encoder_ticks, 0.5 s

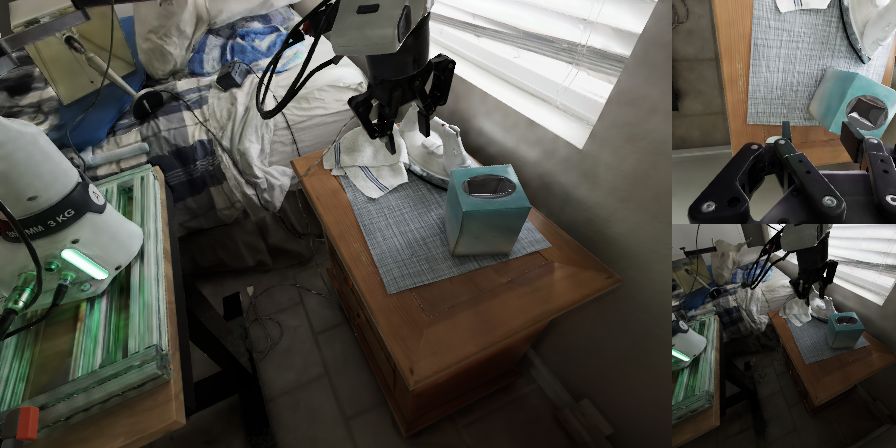R joints -11 6 -6 -139 12 153 66, 508 -151 534, 17 3 -98, 98 -5 17, 51. Camera 280 -503 815, 18 65 -74, 91 -39 -12
1923,2111,1977,469,2182,3788,2803,51

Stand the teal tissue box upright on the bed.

1974,2252,1950,570,2134,3850,3054,43
